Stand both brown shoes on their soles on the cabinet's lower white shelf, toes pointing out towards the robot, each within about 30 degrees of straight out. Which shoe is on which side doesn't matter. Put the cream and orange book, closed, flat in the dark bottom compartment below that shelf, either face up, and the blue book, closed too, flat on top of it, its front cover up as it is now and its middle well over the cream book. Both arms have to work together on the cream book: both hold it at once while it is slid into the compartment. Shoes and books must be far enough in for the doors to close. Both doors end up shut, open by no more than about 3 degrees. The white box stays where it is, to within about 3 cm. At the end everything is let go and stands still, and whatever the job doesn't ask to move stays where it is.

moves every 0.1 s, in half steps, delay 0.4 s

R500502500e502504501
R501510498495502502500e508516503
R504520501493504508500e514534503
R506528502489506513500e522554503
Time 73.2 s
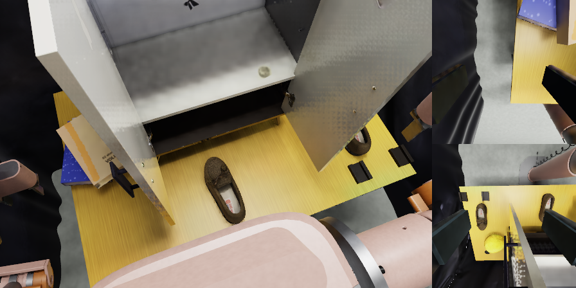C566 R607636319500600497406499467078e680579290 L371716308500600497594501534078e384694249

R506538502485508518500e526572505
R504548501482510521500e528588504
R503558499478510522500e527604503
R502568494474510525500e523620500
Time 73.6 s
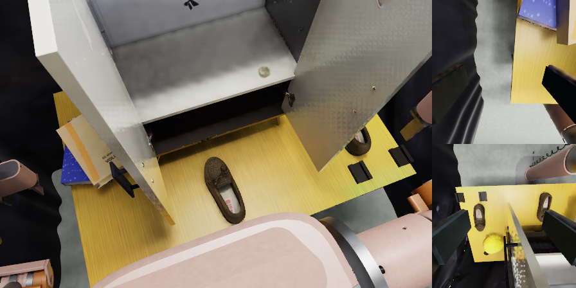C566 R607637320495600494405494469078e682583291 L371716308500600497594501534078e384694249

R497578490473512529500e518634490
R489586483470514530500e510646482
R481592476466514531500e498654476
R473598467463512534500e487658466
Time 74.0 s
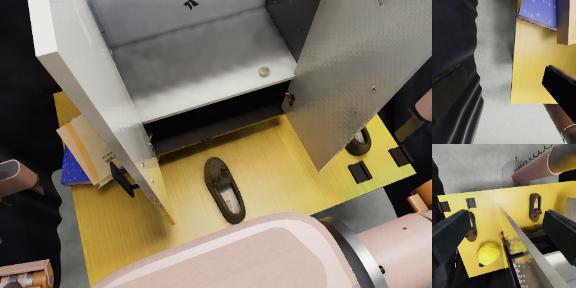C566 R608649321477596481406474479078e687606291 L371716308500600497594501534078e384694249

R459602458463510534500e472662458
R448602448461510533500e457660447
R435598437460508535500e443656440
R424592427458508534500e429648431
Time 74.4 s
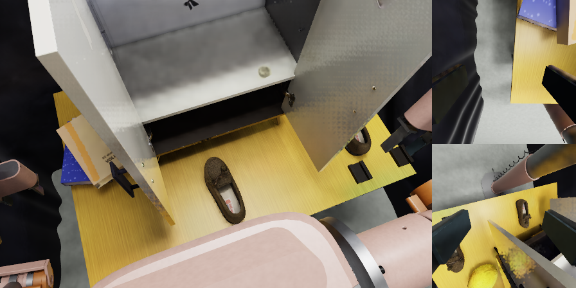C566 R605666318455582465413451496078e687635286 L371716308500600497594501534078e384694249

R412582418458506534500e416636424
R401570413460502535500e404624422
R393556407460500535500e394610421
R386542407463500534500e389594419
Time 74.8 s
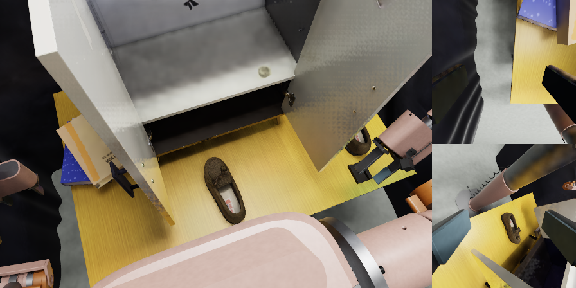C566 R593686307436558450427434517078e676666275 L371716308500600497594501534078e384694249

R384526407465498532500e385578417
R386510409467496533500e383564421
R391496413470496532500e386548426
R396486421471496528500e393534431
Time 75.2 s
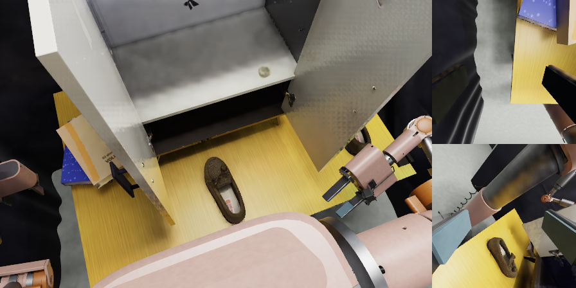C566 R573699290425526439444425537078e656688260 L371716308500600497594501534078e384694249

R404478428476496526500e400524440
R416474437481496523500e410514447
R429472448485496520500e424508457
R442474459486496516500e440504466
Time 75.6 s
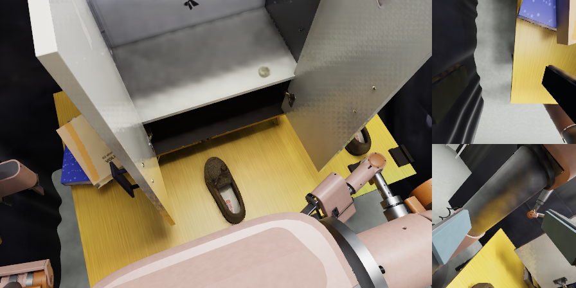C566 R551700274424497435459425552078e634700246 L371716308500600497594501534078e384694249

R460478469490496511500e457500477
R477486481495498507500e476500485
R491492490e492498493
R498496495
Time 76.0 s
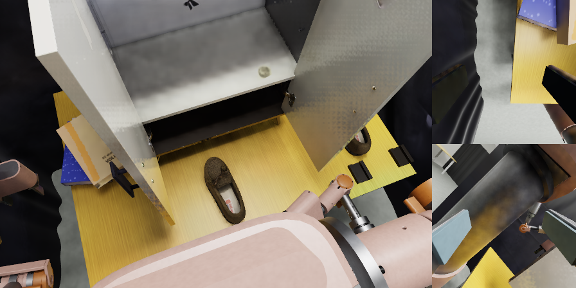C566 R537696265427480435468426559078e619702237 L371716308500600497594501534078e384694249

R501498496
hold
hold
hold
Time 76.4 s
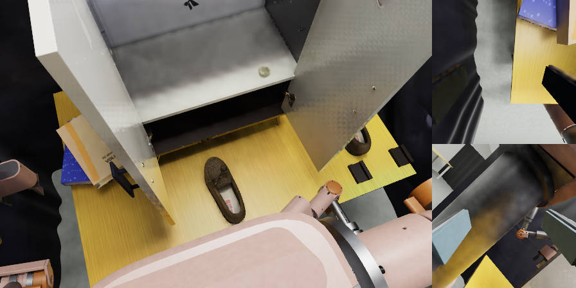C566 R533693261429475434470426561078e614702234 L371716308500600497594501534078e384694249

R498504499e499500502
R492514499504498495500e495504509
R485528501508494490500e487510519
R477544505511492487500e477514528
R471556509516490484500e470518536
R468566514520488479500e465520545
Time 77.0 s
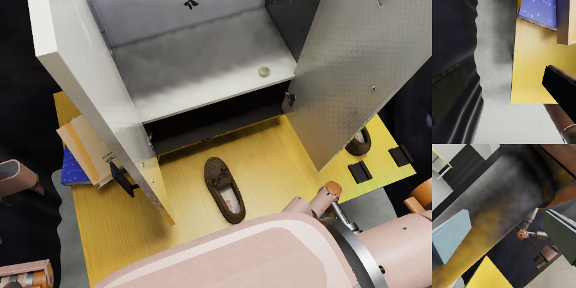C566 R533695261429477434469426560078e613703235 L371716308500600497594501534078e384694249

R466576520521486476500e461520552
R465582526524484474500e454520558
R467586533525484471500e450518563
R471588541528484468500e448516569
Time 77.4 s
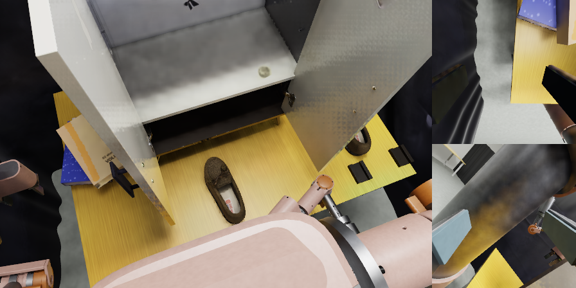C566 R527706262432493427456425549078e608706242 L371716308500600497594501534078e384694249

R476586551529482466500e445512572
R481582559529482466500e441508577
R486576569530482464500e441504577
R493568576530484462500e441498577
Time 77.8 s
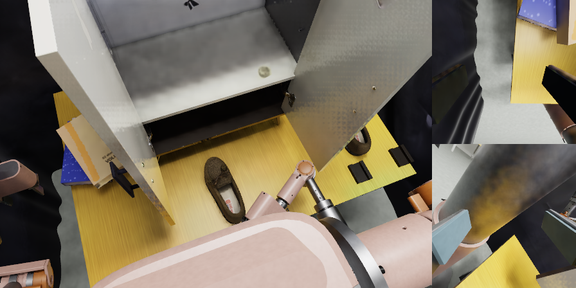C566 R521724269442520421435430530078e599709254 L371716308500600497594501534078e384694249

R497558582530484462500e442494575
R503548588530486464500e445490574
R506534591528488463500e446486570
R511524591527490465500e449482567
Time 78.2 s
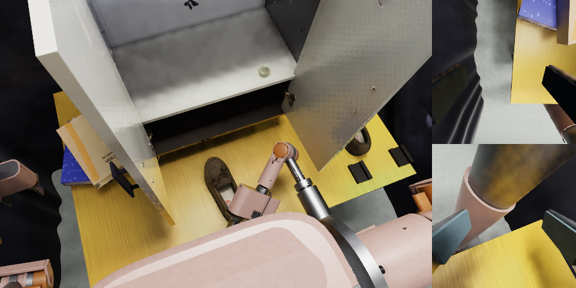C566 R519740282461550422416446507078e588710269 L371716308500600497594501534078e384694249

R512514587526490467500e454480560
R514504581523492470500e458480553
R512496574522494474500e462480548
R511492565519496477500e469480540
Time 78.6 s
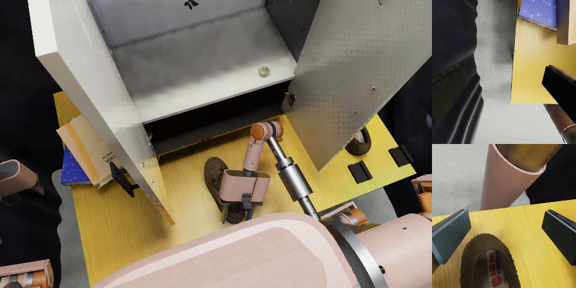C566 R520749299484572432405471491078e577707282 L371716308500600497594501534078e384694249

R509492552515496480500e474484533
R508492539511498487500e481488523
R505494523505498491500e489492513
R501498509e495496507
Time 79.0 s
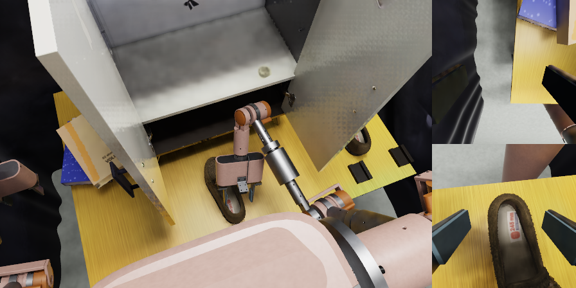C566 R523749313501582443402490484078e570704291 L371716308500600497594501534078e384694249

hold
hold
hold
hold
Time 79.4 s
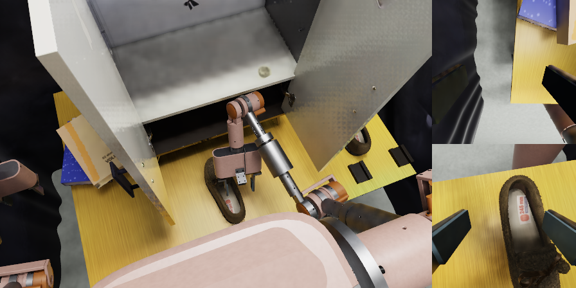C566 R524748320510585448402500482078e567702296 L371716308500600497594501534078e384694249

R500516494501502503488
R503532486501502503488
R503542480500500500480
R503546478500500500484e536512500
R503550478500500500488e544512507
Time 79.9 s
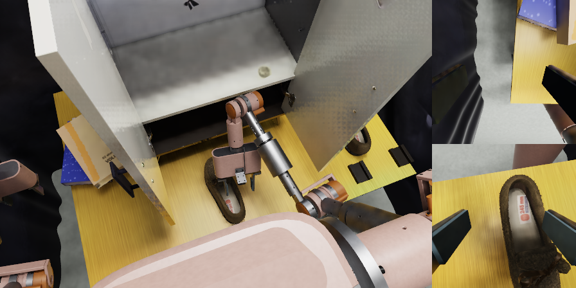C566 R524749319509585448402500482071e567702295 L371716308500600497594501534078e384694249

R508554482500498500492
R505546485
R505540487
R503522492500500500460e519502511
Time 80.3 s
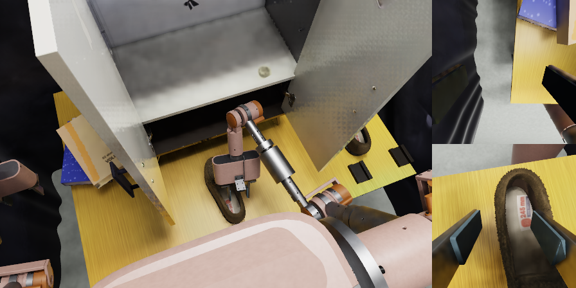C566 R524758315508585448402499482049e571704293 L371716308500600497594501534078e384694249

R501508498500500500460e518500515
R504502501501500498472
R502500501500500500487
R502502501500500500490
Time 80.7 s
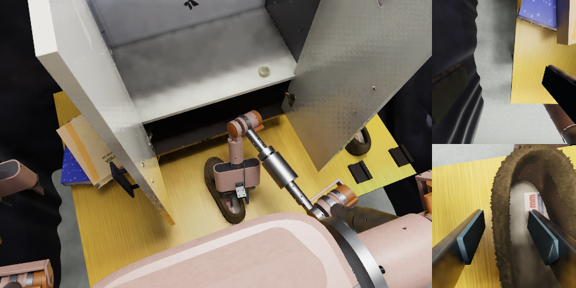C566 R524765312508585448402498482028e575705292 L371716308500600497594501534078e384694249

R500502500500500500492
R500500500500500500492
R500500500500500500492
hold
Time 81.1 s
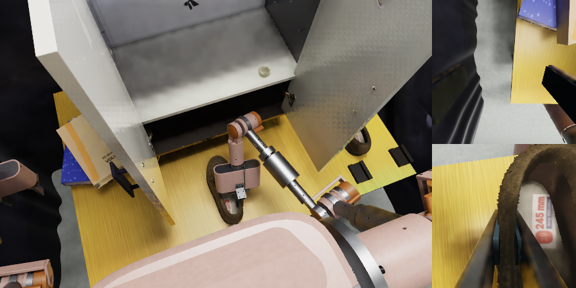C566 R525765312508585448402498482009e577706294 L371716308500600497594501534078e384694249

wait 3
R497488503501512498492
R491478507501522496492
R482460515501538498492
R476446519501550496492e504502495
R468442525503560497492e501502492
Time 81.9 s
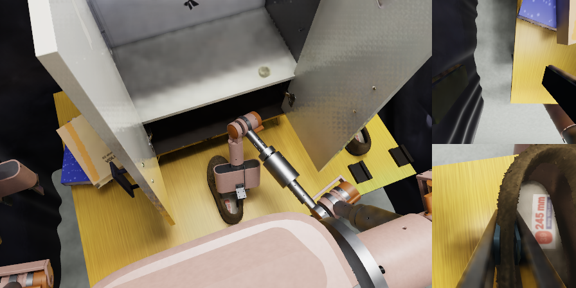C566 R525765313507585448401500485009e577706293 L371716308500600497594501534078e384694249

R466442531503562497492
R465434534503564497492
R466428531505566498492
R470424526505566498493e487500476
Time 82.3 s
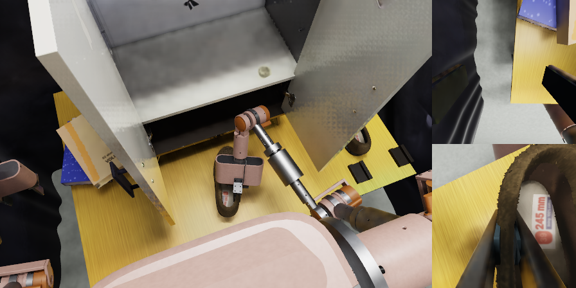C566 R522757316496586449401504515008e576706292 L371716308500600497594501534078e384694249

R474422521503564499493e490500480
R478424522504564499493
R479424522505564498493
R476424526504564499493e478496484
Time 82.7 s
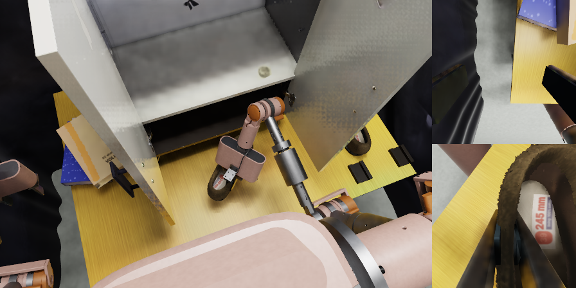C566 R515744322476588458421507560008e573706288 L371716308500600497594501534078e384694249

R473426529504566499493e481494493
R471428534504564499493
R468426537504564499493
R466426537506564500493e462484506
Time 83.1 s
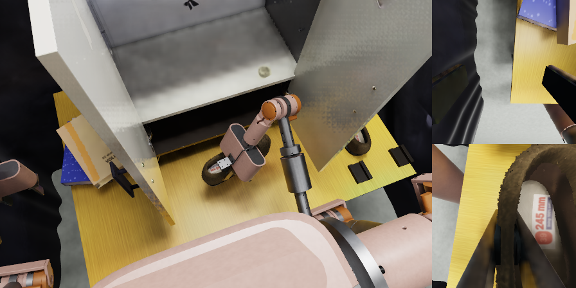C566 R510727327461589477465508593008e567705282 L371716308500600497594501534078e384694249

R469426536506564500493e470486513
R472426532508562501493
R472426532508564503493
R472424531509562505493e485484550
